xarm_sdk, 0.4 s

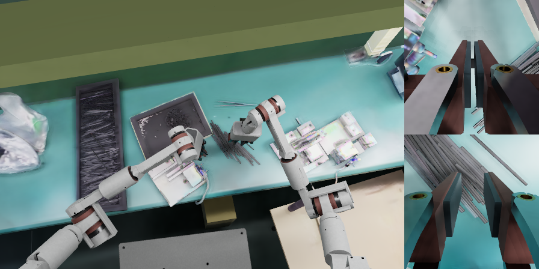R 495 -241 55, 8 4 -100, -17 -98 -5, 19. L 473 -115 39, 5 -24 -97, 93 -34 13, 3. Camera 136 -65 1342, 30 -4 -95, -11 -99 1
right.set_servo_cartesian([495.0, -241.0, 55.4, -177.1, -4.2, -9.8])
right.set_gripper_position(208)
left.set_servo_cartesian([472.8, -115.1, 38.7, 172.5, 12.0, 68.3])
left.set_gripper_position(30)

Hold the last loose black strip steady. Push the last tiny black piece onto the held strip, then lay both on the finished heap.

right.set_servo_cartesian([514.3, -252.0, 47.4, -178.7, -1.8, 18.9])
right.set_gripper_position(217)
left.set_servo_cartesian([472.7, -115.1, 38.6, 172.5, 12.0, 68.3])
left.set_gripper_position(14)
